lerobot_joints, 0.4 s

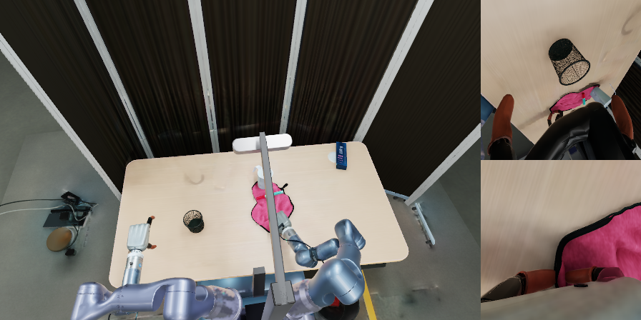R joints 43 -105 5 -83 -41 62 -64, 370 -130 15, -4 17 -99, 94 35 2, 7, tips -4 102 106, -18 112 138, -21 86 87, -36 86 75, -51 88 65. L joints -7 -65 -1 -95 85 82 7, 321 409 217, 37 -54 -75, 89 -1 45, 104, tips 34 64 135, 45 156 135, 39 78 83, 51 81 67, 66 79 55. Camera -162 50 1397, 57 -2 -82, -7 -100 -3
{"right_j1.pos": 42.6, "right_j2.pos": -105.4, "right_j3.pos": 4.7, "right_j4.pos": -83.0, "right_j5.pos": -40.6, "right_j6.pos": 62.3, "right_j7.pos": -63.6, "right_grip.pos": 8, "right_thumb_x.pos": -3.9, "right_thumb_y.pos": 101.5, "right_thumb_z.pos": 105.9, "right_index_x.pos": -18.3, "right_index_y.pos": 111.8, "right_index_z.pos": 137.8, "right_middle_x.pos": -21.5, "right_middle_y.pos": 86.1, "right_middle_z.pos": 87.5, "right_ring_x.pos": -35.8, "right_ring_y.pos": 86.3, "right_ring_z.pos": 74.8, "right_little_x.pos": -50.9, "right_little_y.pos": 87.6, "right_little_z.pos": 64.8, "left_j1.pos": -7.4, "left_j2.pos": -64.7, "left_j3.pos": -1.1, "left_j4.pos": -94.6, "left_j5.pos": 85.5, "left_j6.pos": 82.3, "left_j7.pos": 7.4, "left_grip.pos": 100, "left_thumb_x.pos": 34.1, "left_thumb_y.pos": 64.3, "left_thumb_z.pos": 134.9, "left_index_x.pos": 45.4, "left_index_y.pos": 156.0, "left_index_z.pos": 135.4, "left_middle_x.pos": 39.5, "left_middle_y.pos": 78.2, "left_middle_z.pos": 83.3, "left_ring_x.pos": 50.9, "left_ring_y.pos": 80.6, "left_ring_z.pos": 66.7, "left_little_x.pos": 65.6, "left_little_y.pos": 79.0, "left_little_z.pos": 54.8}

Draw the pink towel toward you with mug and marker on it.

{"right_j1.pos": 41.1, "right_j2.pos": -108.7, "right_j3.pos": 3.6, "right_j4.pos": -86.5, "right_j5.pos": -40.4, "right_j6.pos": 68.2, "right_j7.pos": -67.6, "right_grip.pos": 0, "right_thumb_x.pos": -3.9, "right_thumb_y.pos": 101.5, "right_thumb_z.pos": 106.0, "right_index_x.pos": -18.3, "right_index_y.pos": 111.8, "right_index_z.pos": 137.8, "right_middle_x.pos": -21.5, "right_middle_y.pos": 86.1, "right_middle_z.pos": 87.5, "right_ring_x.pos": -35.8, "right_ring_y.pos": 86.3, "right_ring_z.pos": 74.8, "right_little_x.pos": -50.9, "right_little_y.pos": 87.6, "right_little_z.pos": 64.8, "left_j1.pos": -7.4, "left_j2.pos": -64.7, "left_j3.pos": -1.1, "left_j4.pos": -94.6, "left_j5.pos": 85.5, "left_j6.pos": 82.3, "left_j7.pos": 7.4, "left_grip.pos": 99, "left_thumb_x.pos": 34.1, "left_thumb_y.pos": 64.3, "left_thumb_z.pos": 134.9, "left_index_x.pos": 45.4, "left_index_y.pos": 156.1, "left_index_z.pos": 135.4, "left_middle_x.pos": 39.5, "left_middle_y.pos": 78.2, "left_middle_z.pos": 83.3, "left_ring_x.pos": 50.9, "left_ring_y.pos": 80.6, "left_ring_z.pos": 66.7, "left_little_x.pos": 65.6, "left_little_y.pos": 79.0, "left_little_z.pos": 54.8}
